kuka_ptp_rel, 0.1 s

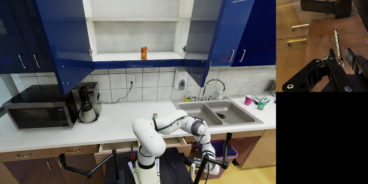R joints -68 83 -21 -84 53 71 -86, 168 -290 66, 52 85 -9, 16 0 99, 26. Camera -518 126 1120, 87 -12 -47, -14 -99 0

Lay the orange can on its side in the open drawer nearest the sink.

PTP_REL {A1 -1.66, A2 -0.51, A3 0.16, A4 2.22, A5 -1.02, A6 -1.69, A7 1.49}
GRIP(26.2)
